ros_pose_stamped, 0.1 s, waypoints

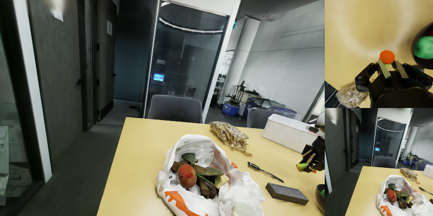R 530 -287 76, 13 1 -99, -88 46 -11, 39. Camera 97 518 444, 93 -14 -33, -9 -98 16
pose: {position: {x: 0.5304, y: -0.2870, z: 0.0757}, orientation: {x: -0.517, y: 0.853, z: -0.028, w: 0.061}}
gripper: {position: 0.0389}

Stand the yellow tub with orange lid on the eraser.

pose: {position: {x: 0.4783, y: -0.1759, z: 0.0927}, orientation: {x: -0.559, y: 0.781, z: -0.207, w: -0.187}}
gripper: {position: 0.0002}
